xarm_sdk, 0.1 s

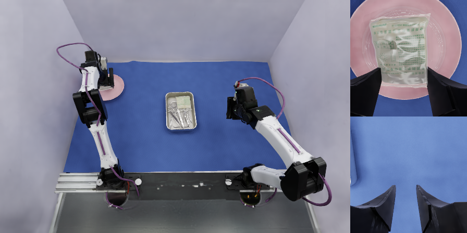R 294 -235 153, 66 2 -75, 2 -100 -1, 38. L 529 438 56, 47 4 -88, 10 -99 1, 72. Camera -176 54 952, 49 -2 -87, 0 -100 2
right.set_servo_cartesian([294.3, -235.1, 152.5, -179.5, -41.3, 0.7])
right.set_gripper_position(375)
left.set_servo_cartesian([529.2, 438.2, 56.4, 179.4, -28.0, 6.1])
left.set_gripper_position(711)

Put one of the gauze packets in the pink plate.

right.set_servo_cartesian([294.2, -235.0, 152.7, -179.5, -41.3, 0.6])
right.set_gripper_position(373)
left.set_servo_cartesian([531.8, 439.3, 35.3, 179.7, -28.6, 6.2])
left.set_gripper_position(315)
